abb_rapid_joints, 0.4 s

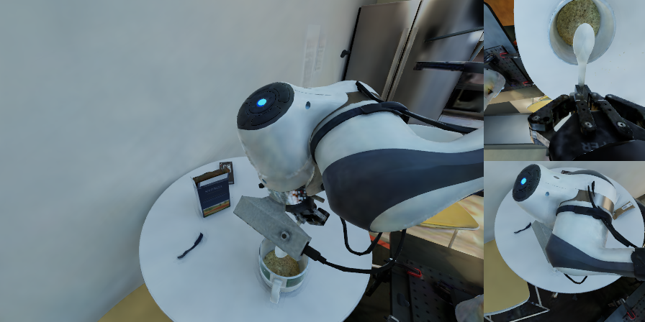R joints 15 3 10 -113 -21 98 134, 481 123 163, -11 -42 -90, 97 -25 -1, 10. Camera 427 467 532, 45 -71 -53, -86 -51 -3
MoveAbsJ [15.2,2.7,9.6,-113.2,-21.3,98.0,134.1], vmax, fine, tool0;
g_MoveTo 9.8;

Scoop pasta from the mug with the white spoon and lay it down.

MoveAbsJ [21.9,19.4,11.7,-100.5,-35.4,79.2,143.7], vmax, fine, tool0;
g_MoveTo 0.0;
